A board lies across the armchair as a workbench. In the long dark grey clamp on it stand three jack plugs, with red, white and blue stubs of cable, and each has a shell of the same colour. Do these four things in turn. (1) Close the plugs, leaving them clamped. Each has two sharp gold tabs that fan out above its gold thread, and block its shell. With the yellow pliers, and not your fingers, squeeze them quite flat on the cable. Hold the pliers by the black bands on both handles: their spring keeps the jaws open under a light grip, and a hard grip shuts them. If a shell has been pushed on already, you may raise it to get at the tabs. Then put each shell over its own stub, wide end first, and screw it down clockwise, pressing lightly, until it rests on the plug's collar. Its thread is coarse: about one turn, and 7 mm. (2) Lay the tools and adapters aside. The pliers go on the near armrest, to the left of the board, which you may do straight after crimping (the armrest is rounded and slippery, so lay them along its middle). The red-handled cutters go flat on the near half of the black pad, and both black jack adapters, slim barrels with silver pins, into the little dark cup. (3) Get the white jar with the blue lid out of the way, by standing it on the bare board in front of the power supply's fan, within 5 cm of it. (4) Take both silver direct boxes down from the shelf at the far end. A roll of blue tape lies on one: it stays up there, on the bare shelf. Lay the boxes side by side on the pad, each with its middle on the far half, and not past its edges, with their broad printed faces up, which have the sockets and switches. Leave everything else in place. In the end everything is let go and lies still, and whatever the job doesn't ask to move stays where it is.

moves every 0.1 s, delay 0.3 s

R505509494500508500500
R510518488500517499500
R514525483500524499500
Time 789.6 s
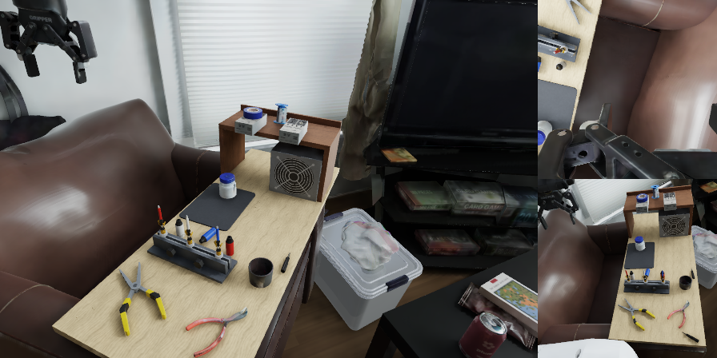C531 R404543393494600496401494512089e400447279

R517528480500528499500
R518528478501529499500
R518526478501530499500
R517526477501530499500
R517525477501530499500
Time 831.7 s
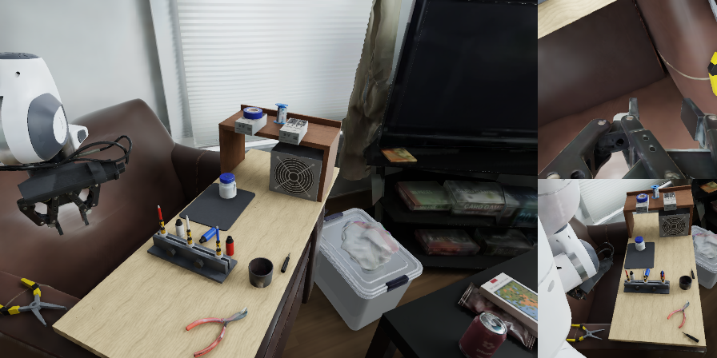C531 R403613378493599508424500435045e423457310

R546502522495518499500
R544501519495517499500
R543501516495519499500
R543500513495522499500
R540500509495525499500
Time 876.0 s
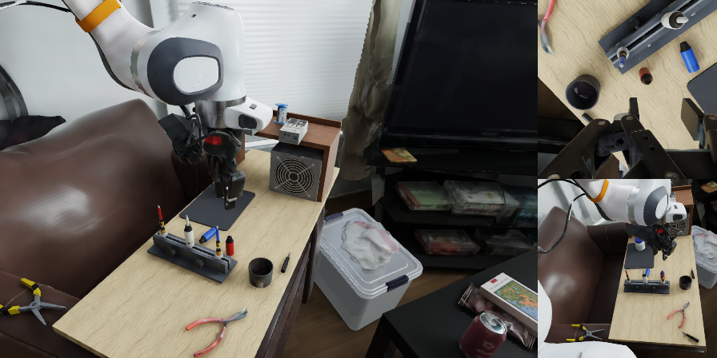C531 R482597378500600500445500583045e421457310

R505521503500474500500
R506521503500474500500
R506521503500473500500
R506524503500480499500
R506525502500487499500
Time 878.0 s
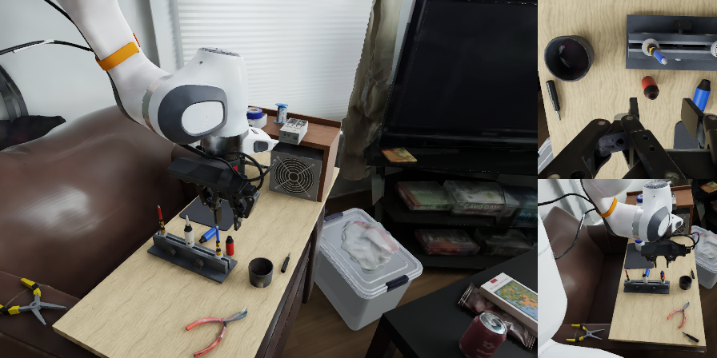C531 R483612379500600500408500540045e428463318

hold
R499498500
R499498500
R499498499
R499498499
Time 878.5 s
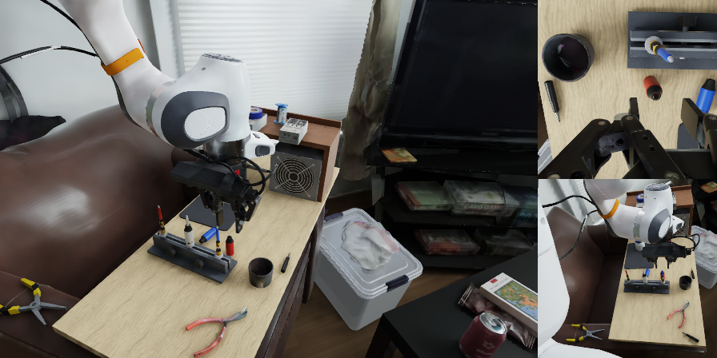C531 R483613379500600500409500540045e429465320

R499498499
R499498499
R499498499
R499498499
R499510499500499500500
R499519499
R499527499
R500526498
R501526498
R502523500
R503521501
R503519502
R503518503
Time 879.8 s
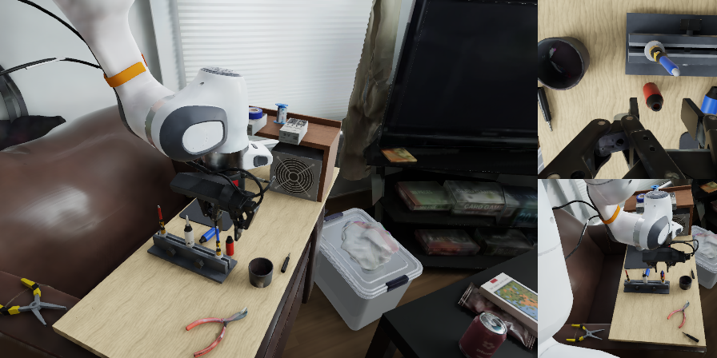C531 R482620378500600500408500540045e431467323

R503517503
R503517503
R504517503
R504514503
R504511503
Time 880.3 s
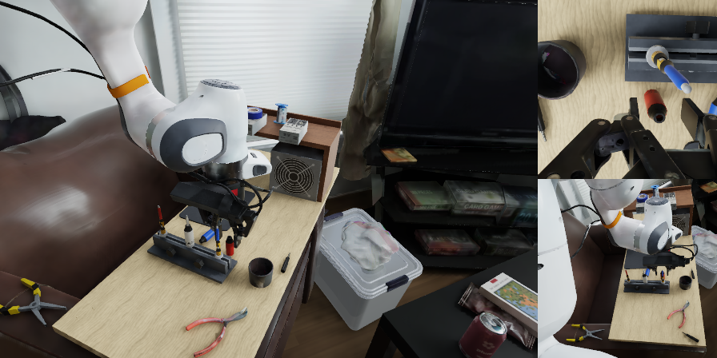C531 R482624378500600500408500540045e432470325

R503508503
R503507503
R502506502
R502504501
R501502500
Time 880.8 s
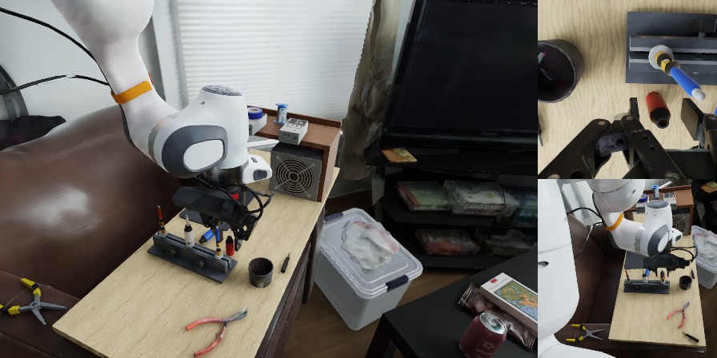C531 R482627379500600500408500540045e433472326

hold
hold
hold
hold
R499499500500500500460
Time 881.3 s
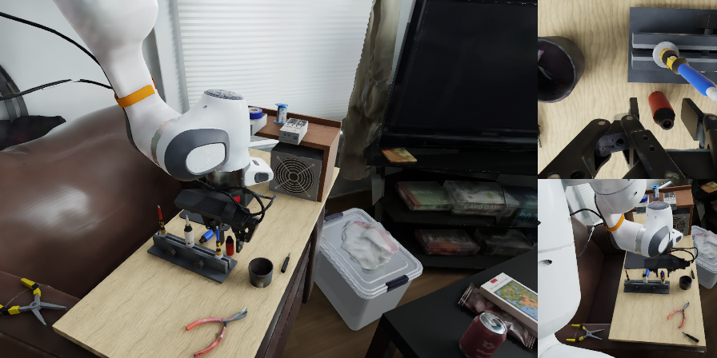C531 R483628379500600500408500540045e434473327

R499499500500500500460
R499499500500500500460
R500499499500500500467
R500499499500500500477
R500499499500500500480
R500499499500500500480
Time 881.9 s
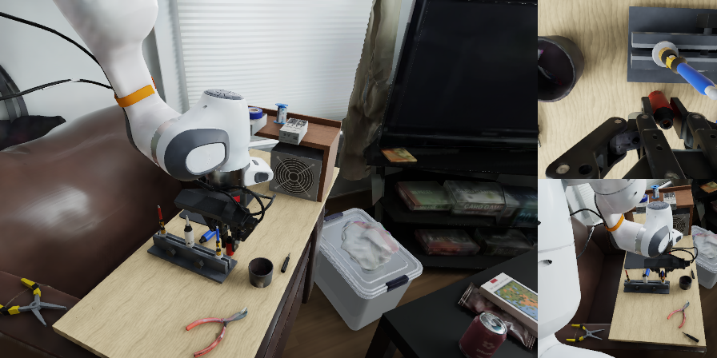C531 R483628379500600500408500540022e434473327

R500499499500500500480
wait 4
R500475499
R499451499
R498431498
R495418495498498501490
R492427492497490500490
R491441490497483500490
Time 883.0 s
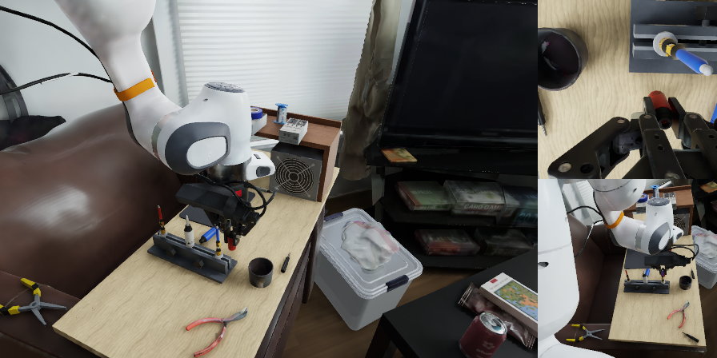C531 R485620381501600502408500540020e432469323

R490457488497477500490
R491466487496474500490
R490473488496472500490
R489475489496472500490
R484480491496472500490
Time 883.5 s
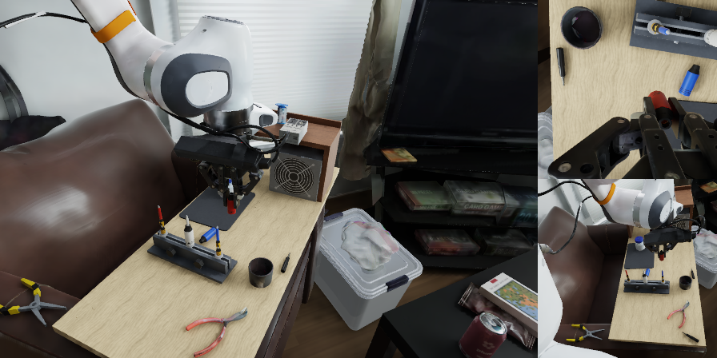C531 R484598382500600503402500521020e425458311

R480483492496472499490
R474489492497471499490
R470493492497471499490
R467496492497471500490
R467498492497472499490
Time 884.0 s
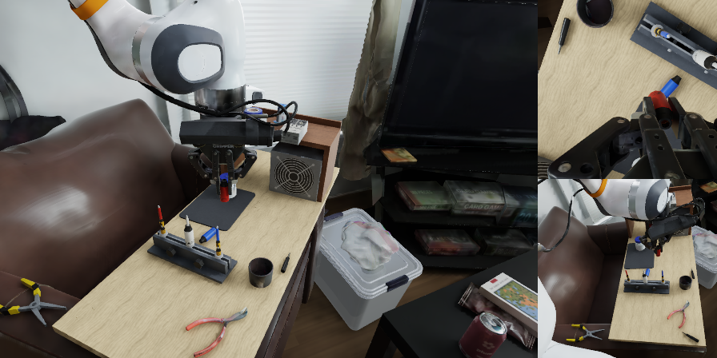C531 R479591382500600503401501486020e422455305

R468498493497472499490
R468499493497472498490
R468499495498471498490
R468499495498471498490
R468499496499471498490
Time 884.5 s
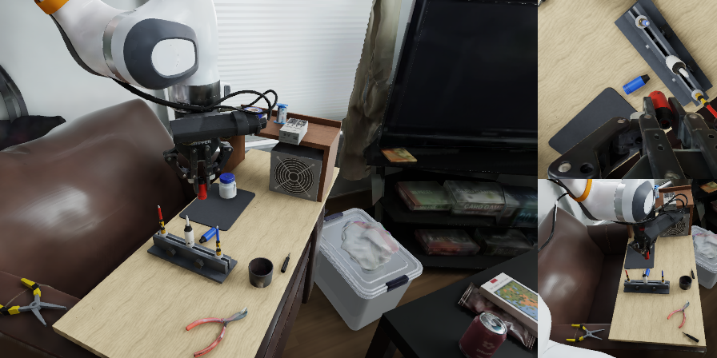C531 R466591382499600501412500452020e418453302

R468499497499472498490
R469499498499473497490
R472499498500476497490
R477499498500479497490
R483502497500484498490
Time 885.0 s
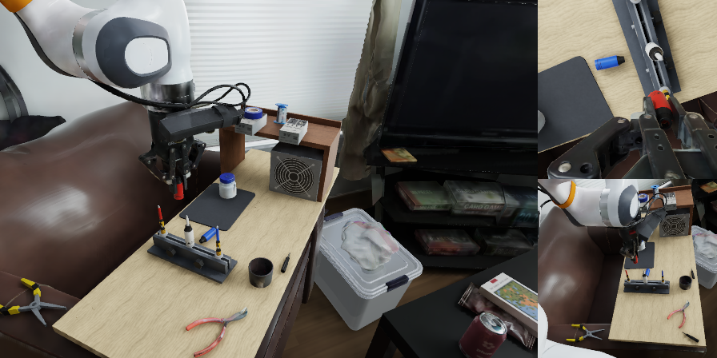C531 R454591382498600500435499424020e415451300

R489505497500488498490
R492507498500491498490
R493508498499492498490
R493508499499493498490
R493509500499493498490
